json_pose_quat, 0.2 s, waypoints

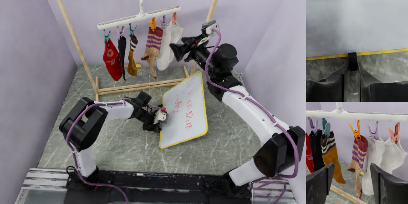R 442 -44 433, 72 65 24, 67 -75 0, 61. L 259 14 33, -12 -76 -64, -99 13 3, 13. Camera -126 46 831, 57 0 -82, 4 -100 3
{"right": {"position": [0.442, -0.044, 0.433], "rotation": [0.282, -0.574, -0.219, -0.737], "gripper": 0.061}, "left": {"position": [0.259, 0.014, 0.033], "rotation": [0.326, 0.602, -0.678, 0.267], "gripper": 0.013}}

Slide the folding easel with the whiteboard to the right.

{"left": {"position": [0.265, -0.033, 0.035], "rotation": [0.311, 0.614, -0.668, 0.283], "gripper": 0.000}}
